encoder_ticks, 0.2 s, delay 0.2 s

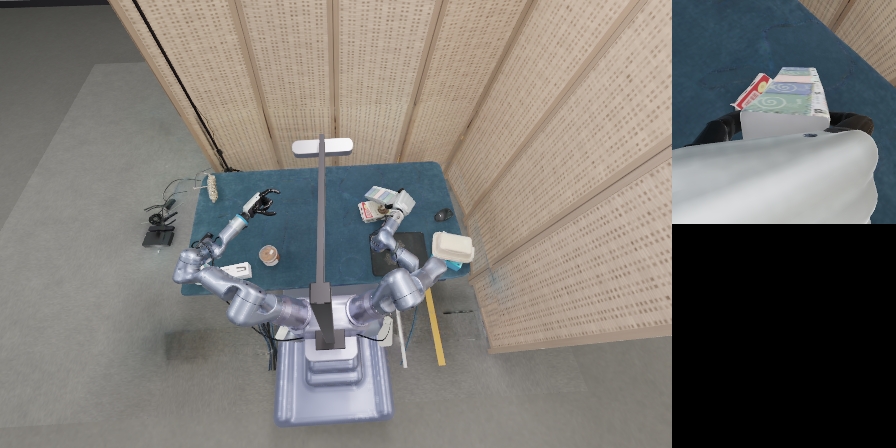R joints 26 -110 69 -113 -30 92 -76, 479 -305 239, 60 35 -72, 67 -72 21, 66, tips 1 88 127, -9 141 145, -18 87 88, -34 86 78, -51 86 70. L joints -35 -74 -14 -61 108 65 -109, 452 201 300, -13 -98 17, 99 -14 -4, 94, tips -8 76 134, 0 155 141, 15 85 91, 30 85 78, 46 87 67. Camera -184 -21 1300, 46 -2 -89, -5 -100 0
2343,795,2831,762,1712,3097,1186,66,1,88,127,-9,141,145,-18,87,88,-34,86,78,-51,86,70,1645,1211,1891,1357,3282,2793,808,94,-8,76,134,0,155,141,15,85,91,30,85,78,46,87,67

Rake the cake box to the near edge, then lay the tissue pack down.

2334,809,2792,745,1712,3110,1227,21,1,87,128,-9,141,145,-18,87,88,-34,86,78,-51,86,70,1645,1211,1891,1357,3282,2793,808,99,-8,77,134,1,155,141,15,85,91,30,85,78,46,87,67
